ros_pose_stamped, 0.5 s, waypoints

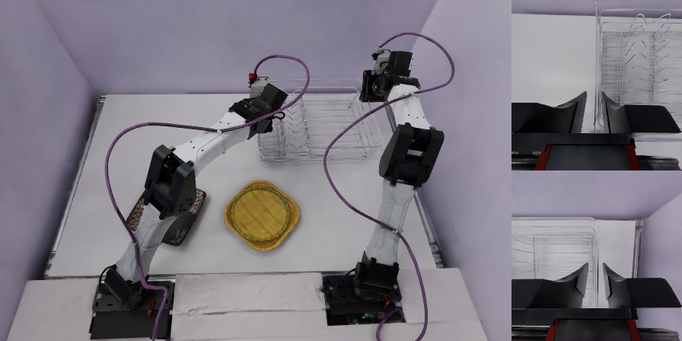R 619 -429 123, 75 2 -66, 4 -100 1, 31. L 492 -34 131, 77 3 -64, 4 -100 0, 30. Camera -123 2 852, 52 -3 -85, -3 -100 2
right_pose: {position: {x: 0.6192, y: -0.4292, z: 0.1228}, orientation: {x: -0.910, y: -0.020, z: -0.413, w: 0.003}}
right_gripper: {position: 0.0311}
left_pose: {position: {x: 0.4921, y: -0.0343, z: 0.1315}, orientation: {x: -0.905, y: -0.017, z: -0.424, w: 0.010}}
left_gripper: {position: 0.0305}

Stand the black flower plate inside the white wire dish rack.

right_pose: {position: {x: 0.6119, y: -0.4319, z: 0.1529}, orientation: {x: -0.909, y: -0.016, z: -0.417, w: 0.000}}
right_gripper: {position: 0.0317}
left_pose: {position: {x: 0.4848, y: -0.0347, z: 0.1502}, orientation: {x: -0.908, y: -0.009, z: -0.418, w: 0.009}}
left_gripper: {position: 0.0310}
